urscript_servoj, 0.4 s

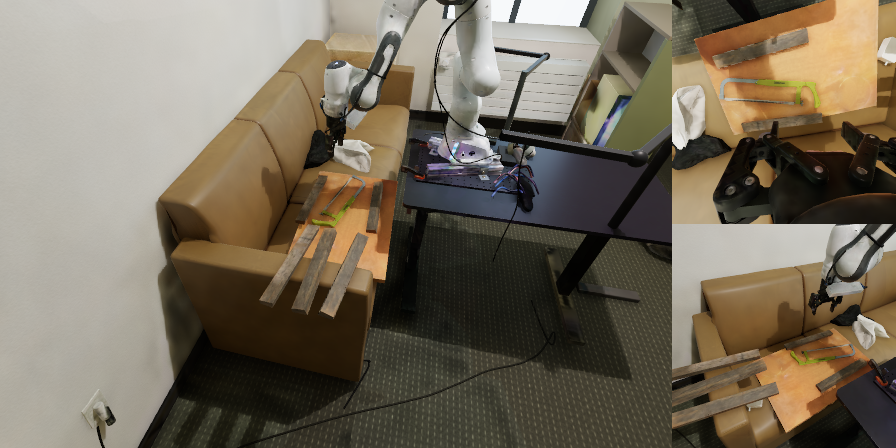R joints 19 17 0 -138 -1 155 28, 470 162 394, 0 0 -100, 17 99 0, 88. Camera 151 1418 1197, 18 -71 -68, -97 -25 0
servoj([0.3314, 0.2890, 0.0014, -2.4114, -0.0201, 2.7127, 0.4893])
rq_move(3)

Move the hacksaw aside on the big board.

servoj([0.3727, 0.4241, -0.0452, -2.4160, 0.0587, 2.8441, 0.7738])
rq_move(36)
